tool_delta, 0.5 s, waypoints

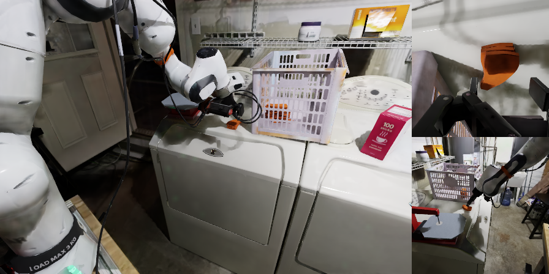R 100 395 812, 30 86 42, -82 1 57, 64. Camera 449, -2 52 85, 100 4 0

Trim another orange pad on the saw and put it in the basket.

R512500525500500501501
